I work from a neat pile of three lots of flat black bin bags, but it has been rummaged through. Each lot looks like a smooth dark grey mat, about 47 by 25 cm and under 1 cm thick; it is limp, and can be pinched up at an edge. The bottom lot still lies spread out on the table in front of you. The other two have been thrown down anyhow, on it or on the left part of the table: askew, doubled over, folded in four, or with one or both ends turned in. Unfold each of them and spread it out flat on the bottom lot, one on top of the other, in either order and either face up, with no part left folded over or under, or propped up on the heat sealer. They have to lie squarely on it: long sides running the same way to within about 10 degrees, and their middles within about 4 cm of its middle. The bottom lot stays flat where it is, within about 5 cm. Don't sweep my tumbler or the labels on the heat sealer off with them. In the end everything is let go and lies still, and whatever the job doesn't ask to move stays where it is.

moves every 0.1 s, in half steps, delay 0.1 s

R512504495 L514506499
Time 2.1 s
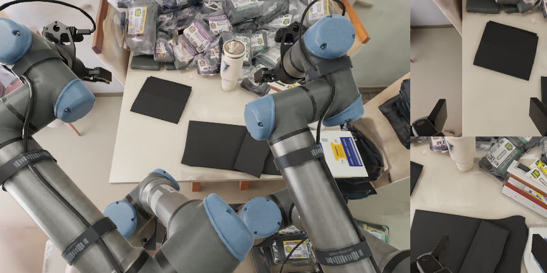C563 R555640368499590544600499503088 L417637367500588548600499500088

R521508492498502500500 L526512497498502500500
R548520481496506502492 L558526492494504501500
R564528476492508503492 L577534488490508503500
R589538465490508503483 L607546486488510503492
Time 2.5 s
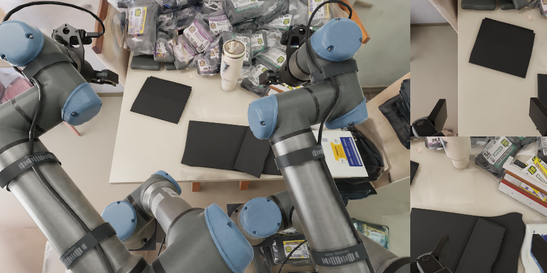C563 R565644364500591541600501499080 L428642365501590544600500497088

R599540462490508503491 L619552484488510503492
R609544459490510503482 L629556483488510501488
R607544459490512503491 L627556482488510503495
R607544459490512503483 L627558484486510503491
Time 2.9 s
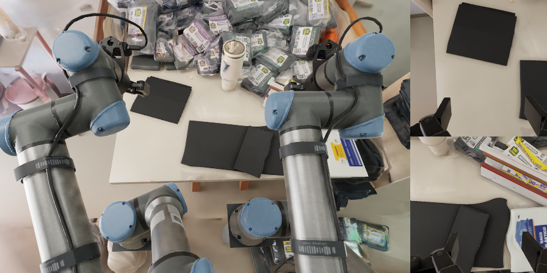C563 R582651358500593536600502494062 L448651363502592538600501491075

R607544459490510505491 L627558484486510503495
R607544459490510505483 L627558484486510501492
R607546459490510505491 L627558482488510503500
R595538465490510503485 L627558484488510503492
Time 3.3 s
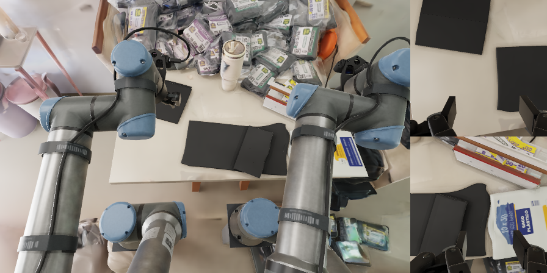C563 R604660349500596529599505486045 L474663359503596529599502484066

R585532468492508503493 L627558484488510503495
R560520478494506501491 L627556484486510501491
R543516484 L627556484486510503495
R520506496 L627556484486510503491
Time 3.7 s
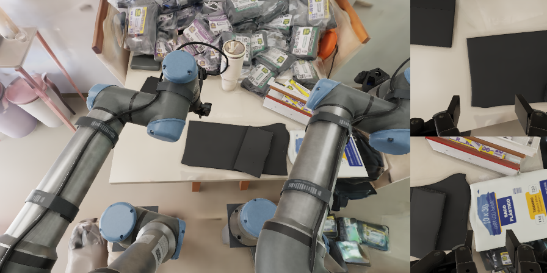C563 R614664346500597526598505482036 L495672356503598522598502478057

R510502497 L627556484488510503500
L627554484488510501492
L627554484488512503495
L629556483488512503491
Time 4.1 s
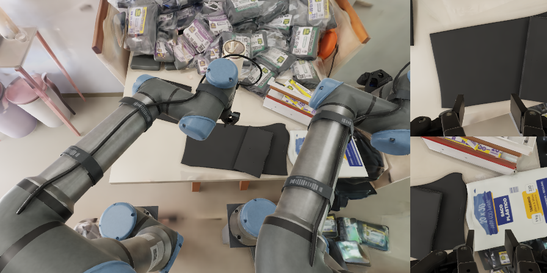C563 R615665345500597526598505482036 L521684353502599513596502471049

L629556483488510503500
L629556483486510501492
L627556484486510501500
L619560482488510503493
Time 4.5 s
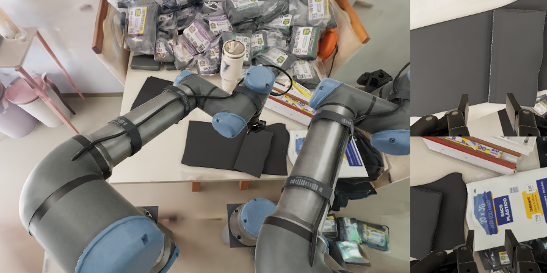C563 R615665345500597526598505482036 L542693350501600505594500465040

L609562483490508503500
L591566487494506503500
L579570490
L558566492
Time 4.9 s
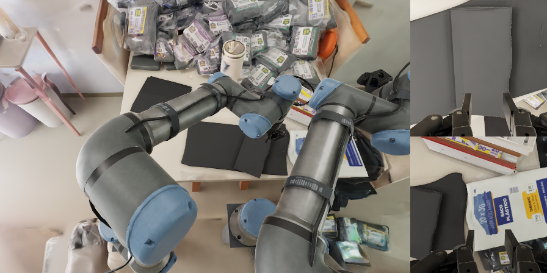C563 R615665345500597526598505482036 L560705348500600501592500461037

L546560494
L530544497
L522532498
L510514499
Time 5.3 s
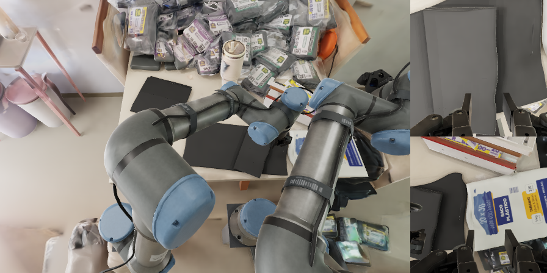C563 R615665345500597526598505482036 L566714347500600501592500461037

L504506500
hold
hold
L504512500498500500500
L504524500
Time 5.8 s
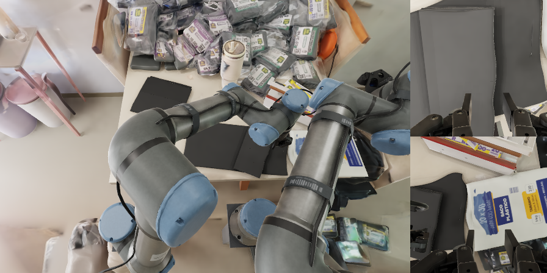C563 R615665345500597526598505482036 L567715347500600501592500461037

L506546497
L506556497
L504556498
L502546498
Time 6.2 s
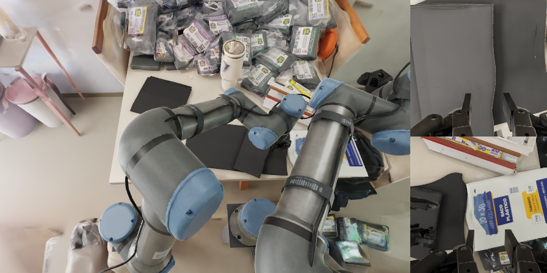C563 R615665345500597526598505482036 L568724347500600500592500461037

L500534498
L500526498
L500512498
L500506496
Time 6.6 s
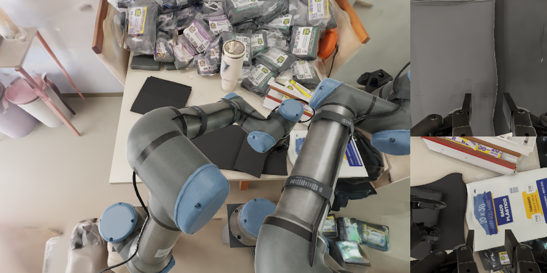C563 R615665345500597526598505482036 L568729347500600500592500461037

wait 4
L498502500
L498504500
L500506500
L500506500
L500506500
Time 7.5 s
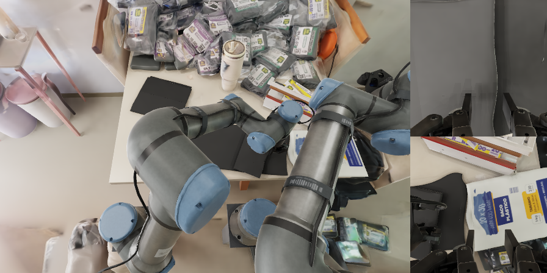C563 R615665345500597526598505482036 L568730347500600500592500461037

L498506500
L498508500
L498508500
L500504502
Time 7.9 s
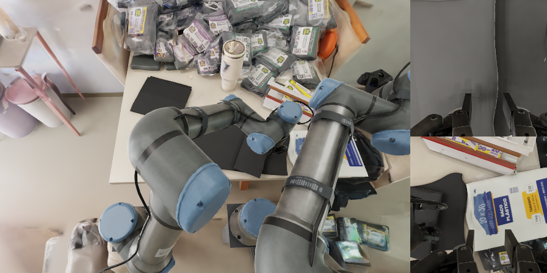C563 R615665345500597526598505482036 L568731347500600500592500461037

L500504502
L500504502
L500506500
L498506500
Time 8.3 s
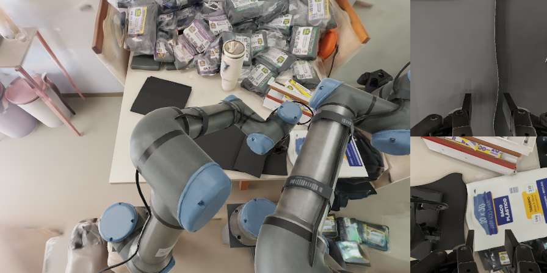C563 R615665345500597526598505482036 L568731347500600500592500461037

L498506500
L500506500
L500506502
L500506502
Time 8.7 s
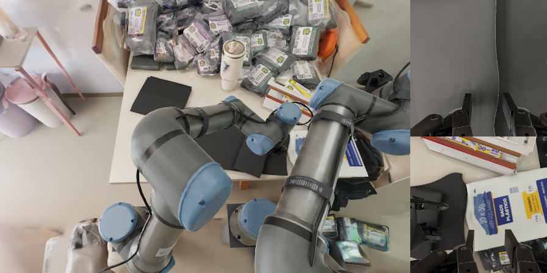C563 R615665345500597526598505482036 L568732347500600500592500461037

L498504500
L498504500
L498506500
L500506502
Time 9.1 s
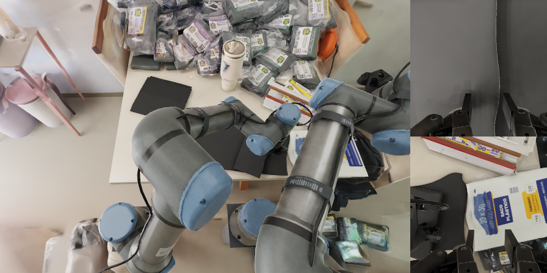C563 R615665345500597526598505482036 L568733347500600500592500461037

L500506500
L498506500
L498506500
L498508500
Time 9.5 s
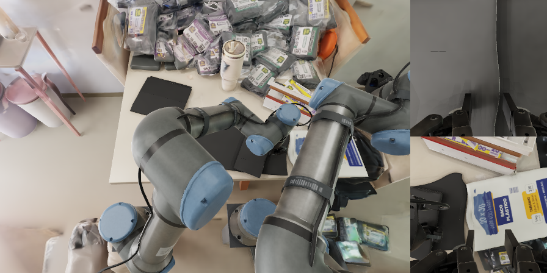C563 R615665345500597526598505482036 L568734347500600500592500461037

L500500500
L500500500
L500498500
hold
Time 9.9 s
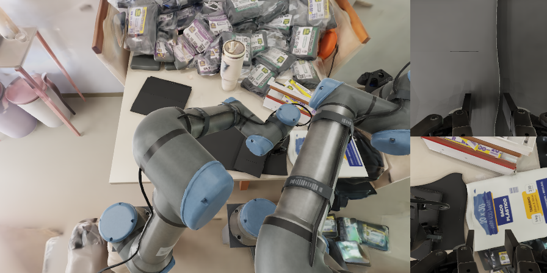C563 R615665345500597526598505482036 L568734347500600500592500461037

hold
L500496500500500500464
L500494500500500500464
L500494500500500500466
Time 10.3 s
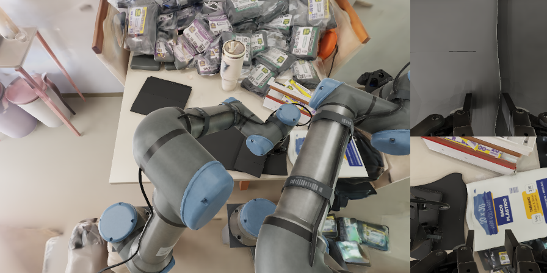C563 R615665345500597526598505482036 L568733346500600500592500461015

L500496500500500500481
L496498502500500500491
L498498502502500500491
L498498502502500500492
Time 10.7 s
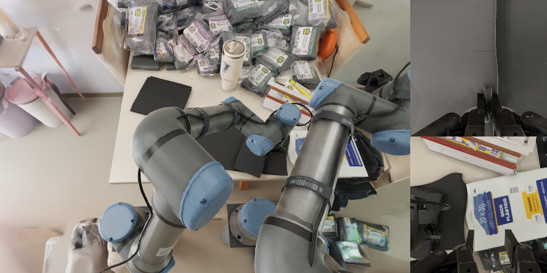C563 R615665345500597526598505482036 L568733346500600500592500461010

hold
hold
hold
L498490500
L496482500
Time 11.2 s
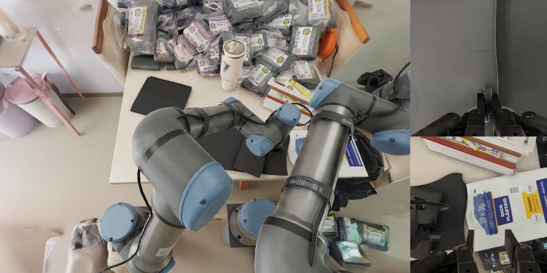C563 R615665345500597526598505482036 L568733347500600501592500461009

L492462503
L489448507
L481420512
L475404514
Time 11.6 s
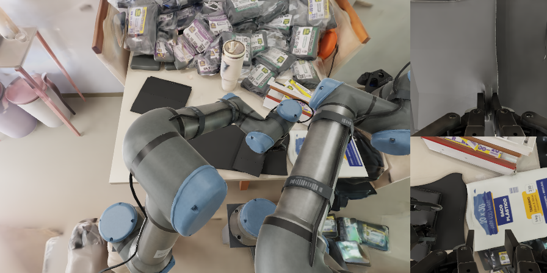C563 R615665345500597526598505482036 L566724347500600501592500461009

L469386515
L468382517
L464374518
L462372520
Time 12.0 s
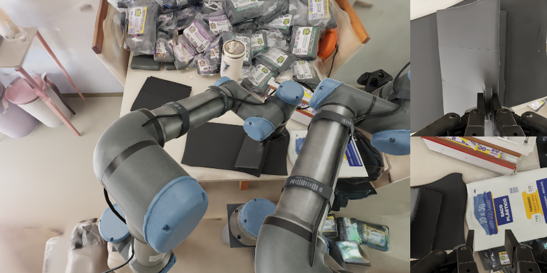C563 R615665345500597526598505482036 L558700350500600501592500461009

R490510501498502502500 L462370518
R482520500496504502500 L462372520
R460546500490506501500 L460374520
R448562499488508501500 L458374520
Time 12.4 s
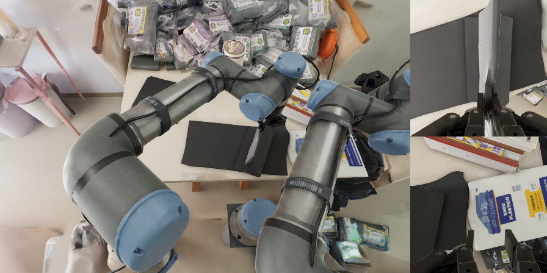C563 R612668345500597524598505480036 L552679353500600501592500461009

R430582499484512502500 L446386525
R421592498482514502500 L435396530
R413598498480516502500 L413426539
R415598498482514502500 L404446542
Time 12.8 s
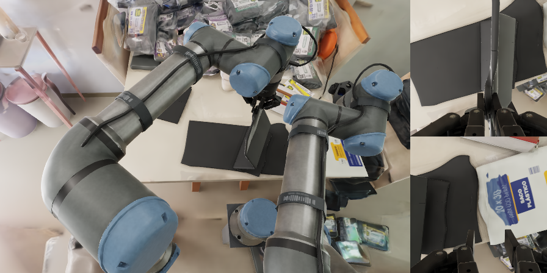C563 R598684345500599512596503471036 L540660358500600501592500461009

R418596500484514502500 L394484547
R418596500484512502500 L392506547
R422588502486510501500 L390536547
R426584503488508501500 L390548547
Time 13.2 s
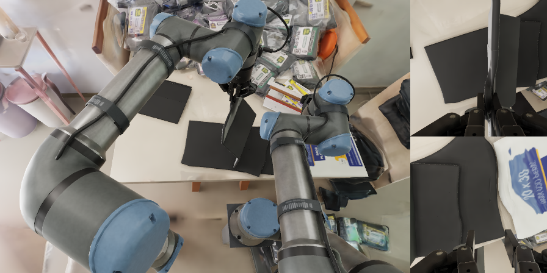C563 R583701345500600502593501463036 L520660367500600501592500461009

R432574505494504501500 L402554542
R436568506 L413546537
R444556507 L440532526
R450550507 L458522518
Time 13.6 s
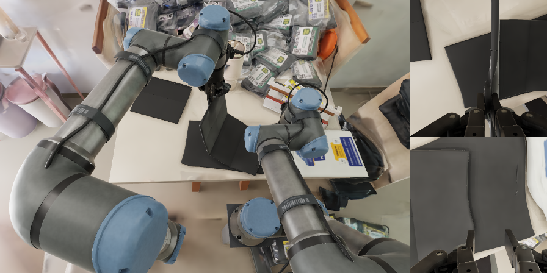C563 R570715346499600500592501461036 L503670374500600501592500461009

R466536505 L483510510
R476526502 L492504505
R490512501
R494506499
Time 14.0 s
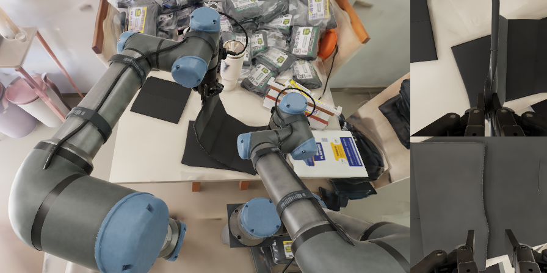C563 R566719347499600500592501461036 L501671375500600501592500461009

hold
hold
R496516502
R494530505
R491552509498500498500
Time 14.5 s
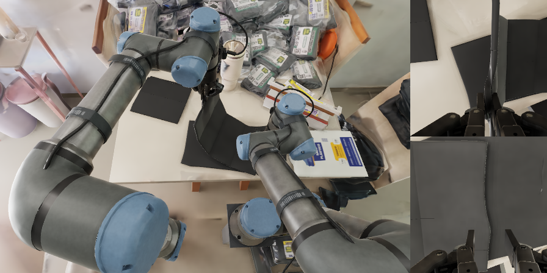C563 R565721348499600500592501461036 L501671375500600501592500461009

R489564509
R491562507
R494552503
R498536500
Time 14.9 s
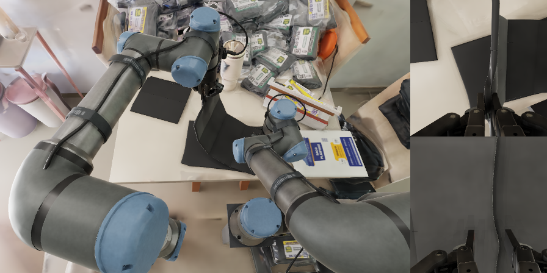C563 R564732349500600499592500461036 L501671375500600501592500461009

R500528500
R500512500
R500506498
hold
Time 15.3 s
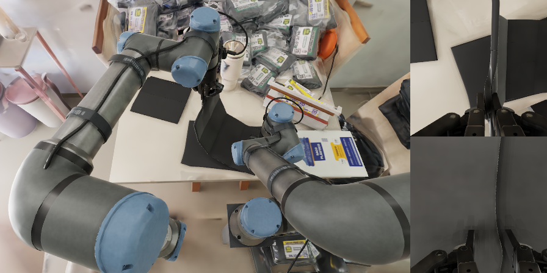C563 R564735349500600499592500461036 L501671375500600501592500461009

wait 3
R500502500
R500504500
R500506500
R500506500
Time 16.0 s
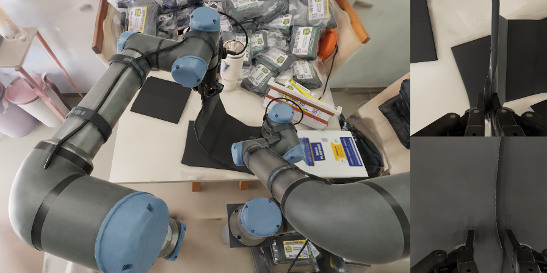C563 R564736349500600499592500461036 L501671375500600501592500461009

R500506500
R502506500
R502506500
R502506500
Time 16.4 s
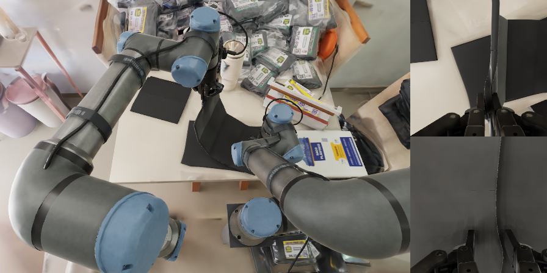C563 R564737349500600499592500461036 L501671375500600501592500461009

R500506500
R500506500
R500506500
R500500500
